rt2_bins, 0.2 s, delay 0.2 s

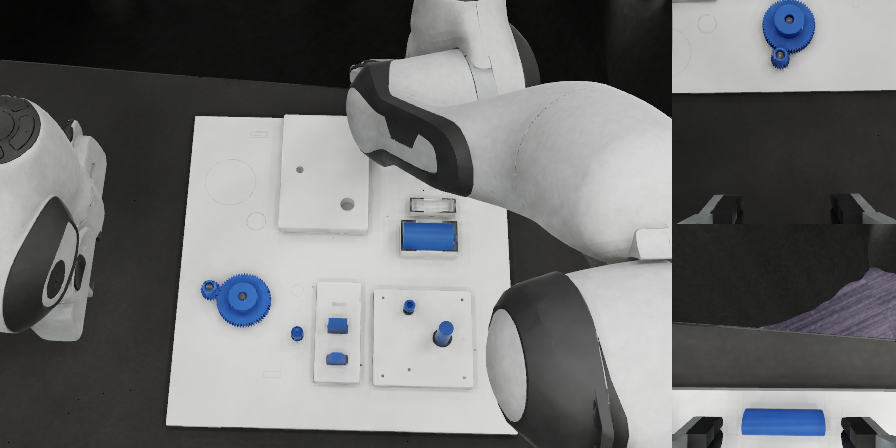R 694 -106 35, 0 1 -100, 3 -100 -1, 66. L 466 261 118, 0 0 -100, -100 -2 0, 48. Camera 147 -15 1021, 38 2 -92, 5 -100 0

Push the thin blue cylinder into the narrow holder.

0 128 128 125 128 128 128 34 128 128 128 128 128 128 92
